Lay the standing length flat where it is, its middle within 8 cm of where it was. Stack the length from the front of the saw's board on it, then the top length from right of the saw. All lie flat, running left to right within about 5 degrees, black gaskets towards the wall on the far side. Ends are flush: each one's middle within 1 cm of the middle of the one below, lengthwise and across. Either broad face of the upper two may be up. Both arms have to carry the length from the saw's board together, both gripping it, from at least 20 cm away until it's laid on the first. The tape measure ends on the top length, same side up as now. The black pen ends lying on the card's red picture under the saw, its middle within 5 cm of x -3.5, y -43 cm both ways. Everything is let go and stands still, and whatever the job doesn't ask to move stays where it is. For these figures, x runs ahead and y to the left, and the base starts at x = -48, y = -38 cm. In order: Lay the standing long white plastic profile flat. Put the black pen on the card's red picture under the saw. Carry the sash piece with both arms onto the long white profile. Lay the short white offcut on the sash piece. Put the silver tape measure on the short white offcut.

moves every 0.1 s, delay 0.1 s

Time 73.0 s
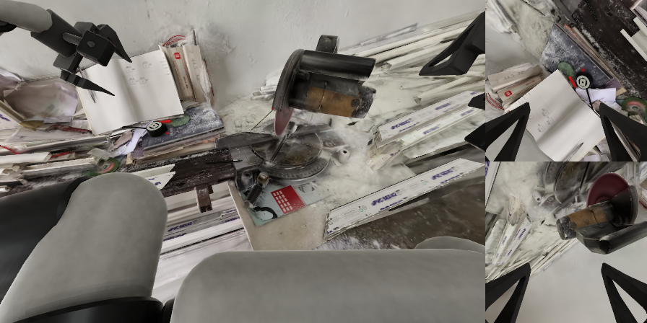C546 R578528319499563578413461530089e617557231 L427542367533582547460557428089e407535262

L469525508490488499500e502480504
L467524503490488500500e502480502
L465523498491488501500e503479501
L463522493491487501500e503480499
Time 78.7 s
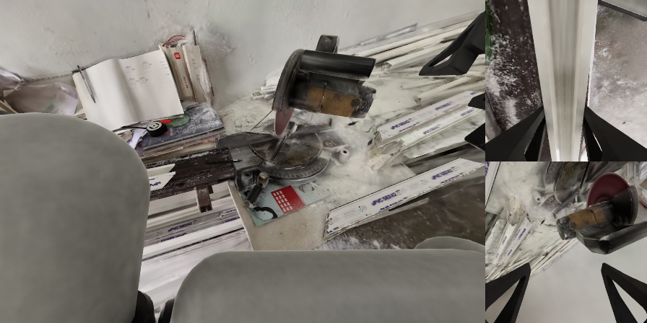C546 R578528319499563578413461530089e617557231 L364604321497600507527508404042e412512254

L502484513520499506490
L502486512520499506490
L501488511520498507490
L501489512520498507490
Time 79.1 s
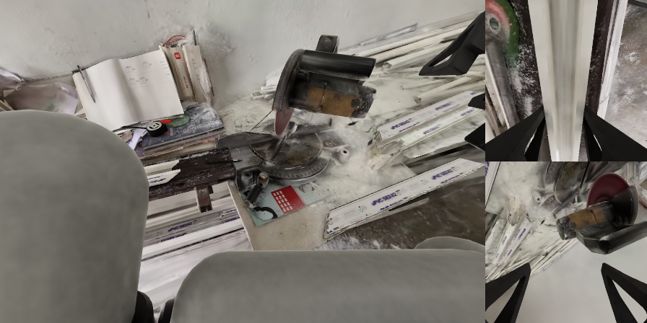C546 R578528319499563578413461530089e617557231 L367603324491594532526533409042e414508249

L502490513520499506490
L503491513520500506490
L504493512520499507490
L503495511519499507490
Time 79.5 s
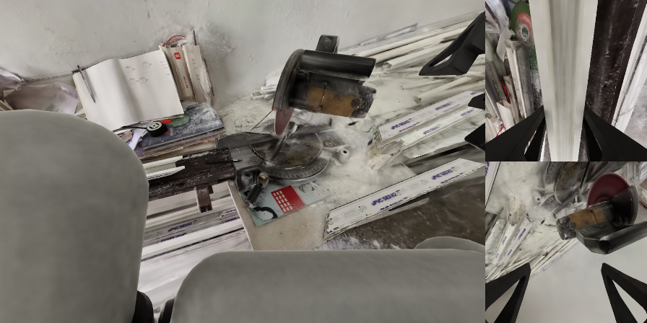C546 R578528319499563578413461530089e617557231 L369603328484582555524557422042e414507247

L501500506516500505490
L501504504514500504490
L499505500509499503490
L500505500506500502490
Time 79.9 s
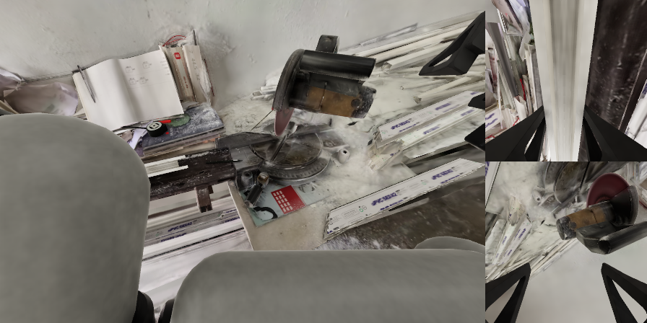C546 R578528319499563578413461530089e617557231 L370604329478567571521574436042e414509248

L500503500
hold
hold
hold
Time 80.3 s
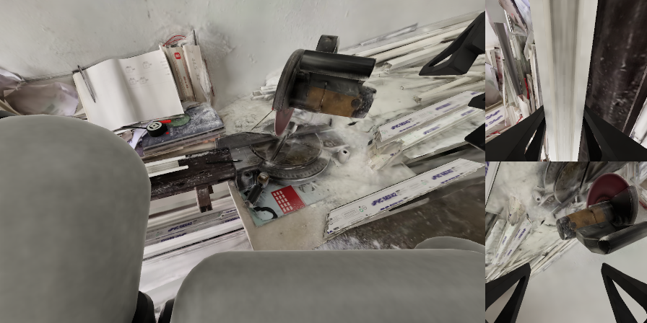C546 R578528319499563578413461530089e617557231 L370604330477564574519577439042e414511248

L500501500500500500529
L499500500500500500529
L500500500500500500526
L500500500500500500507
hold
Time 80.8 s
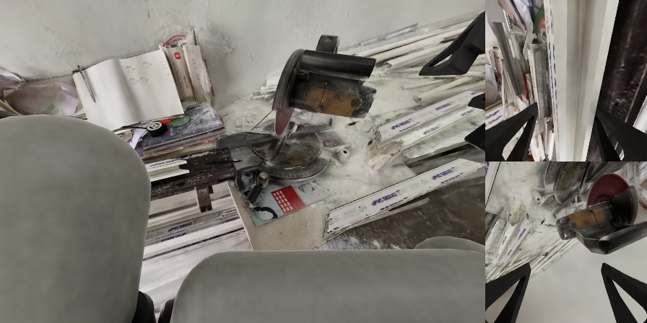C546 R578528319499563578413461530089e617557231 L370605330477564574520577439069e413511248

hold
hold
L502499493498500499500
L505500486495500499500
L507501480493500498500
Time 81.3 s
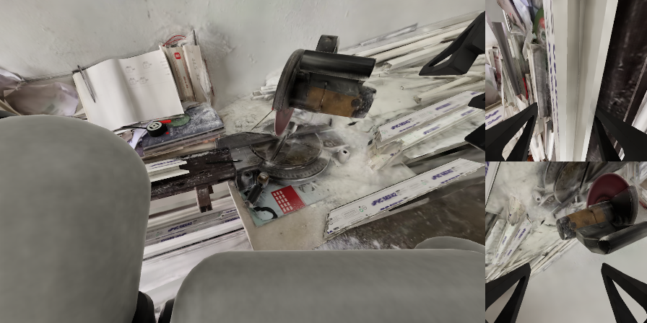C546 R578528319499563578413461530089e617557231 L371605328478565573520576438069e414510248

L506498481494500498500
L507492484491500497500
L511490484487500496500
L515481492485500495500
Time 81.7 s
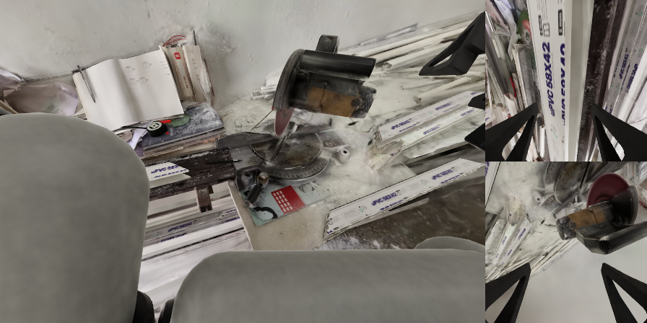C546 R578528319499563578413461530089e617557231 L374605321481574564522567429069e416505243

L515475496483499495500
L519471501483500495500
L523473501483500494500
L535479506483500495500
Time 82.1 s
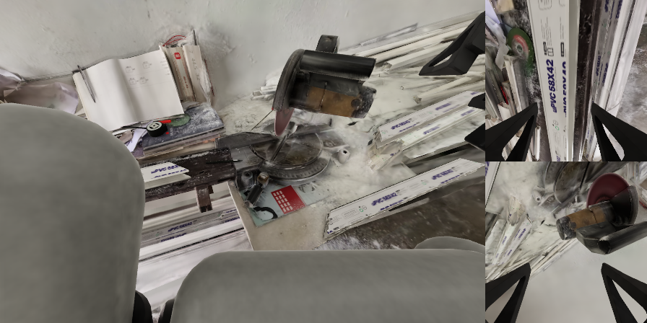C546 R578528319499563578413461530089e617557231 L383595319488590541526543413069e420498237

L545482514485501495500
L554488520489503495500
L555494522492503497500
L557498523492503497500
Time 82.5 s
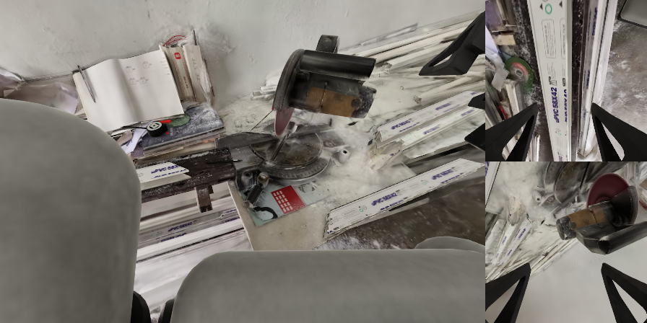C546 R578528319499563578413461530089e617557231 L398590325491596527526528408069e420497237

L558498524492503497500
L557498524493503497500
L558498523493504496500
L558498523493504496500
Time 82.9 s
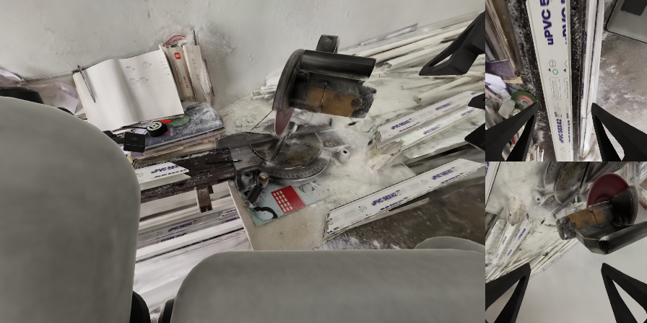C546 R578528319499563578413461530089e617557231 L419589334494598517525518405069e416503245

L558497523493504497500
L559497523493504497500
L559497523493504497500
L558499524493504497500
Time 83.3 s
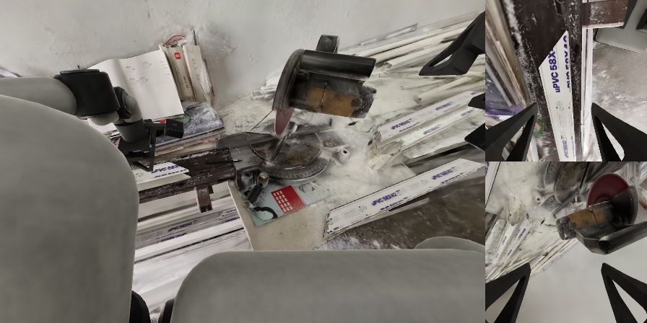C546 R578528319499563578413461530089e617557231 L440588343497600508521508403069e414512260

L557501525494505498500e515521550
L556505526496506498500e521517549
L556507526497506498500
L553510528499506499500
